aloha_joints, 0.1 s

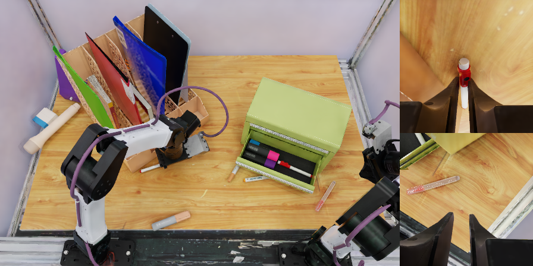R joints -50 81 66 -73 -36 -84, 207 -441 147, 47 35 -81, 59 -81 -1, 21. L joints -37 110 69 -43 -8 32, 287 139 14, 16 4 -99, -92 -36 -16, 11. Camera -167 7 972, 51 1 -86, 2 -100 -1
[-0.654, 1.912, 1.201, -0.752, -0.136, 0.559, 0.12, -0.866, 1.405, 1.155, -1.271, -0.629, -1.474, 0.24]

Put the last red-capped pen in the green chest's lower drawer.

[-0.670, 1.786, 1.172, -0.759, -0.129, 0.548, 0.00, -0.866, 1.405, 1.155, -1.271, -0.629, -1.474, 0.24]
